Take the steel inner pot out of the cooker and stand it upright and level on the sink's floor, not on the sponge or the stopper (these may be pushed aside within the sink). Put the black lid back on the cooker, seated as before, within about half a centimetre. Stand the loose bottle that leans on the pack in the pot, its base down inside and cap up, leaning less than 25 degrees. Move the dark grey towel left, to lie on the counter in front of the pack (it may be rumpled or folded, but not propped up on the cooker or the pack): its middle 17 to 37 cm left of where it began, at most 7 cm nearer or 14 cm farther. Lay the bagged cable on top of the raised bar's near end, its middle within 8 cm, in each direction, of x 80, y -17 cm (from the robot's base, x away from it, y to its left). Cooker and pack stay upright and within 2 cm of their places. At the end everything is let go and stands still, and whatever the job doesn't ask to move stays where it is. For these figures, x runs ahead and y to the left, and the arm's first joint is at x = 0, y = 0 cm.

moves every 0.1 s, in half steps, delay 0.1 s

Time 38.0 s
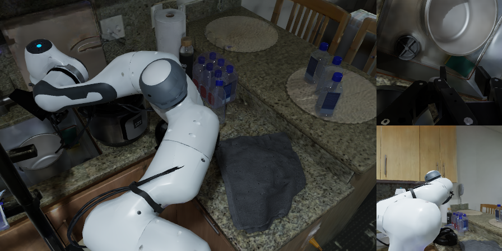C545 R377695460480597514415475547040e494617390

R603360527499468482500
R611370524501470482500
R609394518501472482500
R606414511501476484500
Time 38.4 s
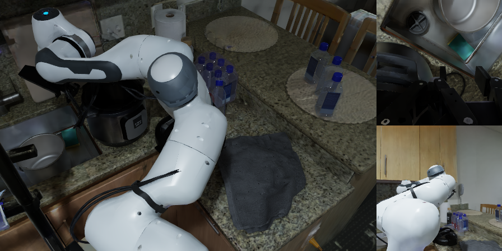C545 R389680467484598514409479537040e498611387

R597430505499478486500
R597444503498480487500
R599450502498482487500
R603454502498482489500
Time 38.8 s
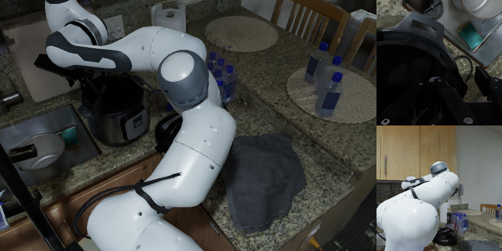C545 R403672472487598515406483529040e504608384

R606462499500484490500
R608468497500484490500
R609474493500484490500
R586476485498486489500
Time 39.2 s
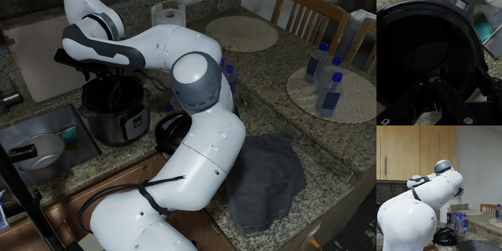C545 R417669477489598516404485525040e510607381

R584478485498486489500
R586480487500486490500
R595480491500486490500
R583480489499488492500
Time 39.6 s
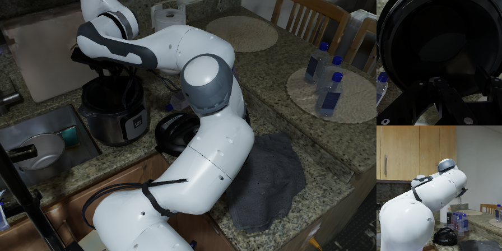C545 R429669479491598517403487522040e516607378

R587480489501488492500
R589480490502486490500
R597482493502486490500
R581482492502486490500
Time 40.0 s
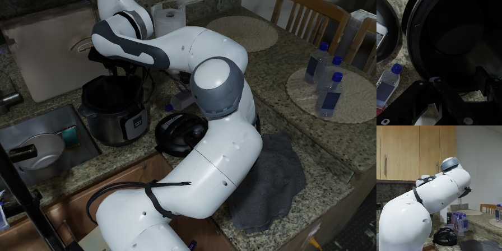C545 R443669482492598517402489519040e521607375

R584482495502486490505
R586482497502486490505
R593482501504486491500
R580482496501486492500
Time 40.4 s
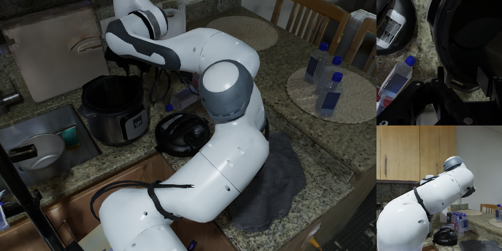C545 R455669484494598519402491516045e525607372

R582482499501486492500
R583484501501486494500
R591484504503486494500
R577484504503486494500
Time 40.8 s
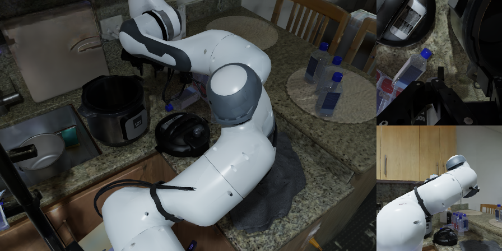C545 R465669486496598520401493513045e529607369

R578484506503486496500
R580484508503486496500
R587482512503486494500
R574482509503488496500
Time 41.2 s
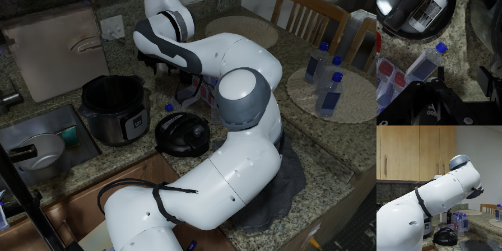C545 R477670488497598521401495510045e532608366

R575484510503486496500
R579484510501486494500
R589486514503486494500
R575486510501488494500
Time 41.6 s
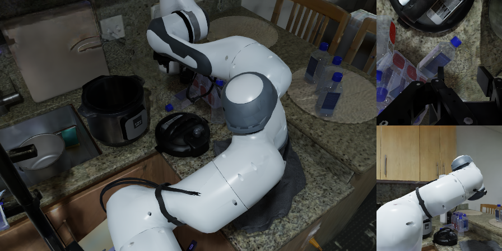C545 R489669491498597523400496507045e535610364

R579488510501488494505
R583488511501486494505
R593488515501486494500
R577486510501488494500
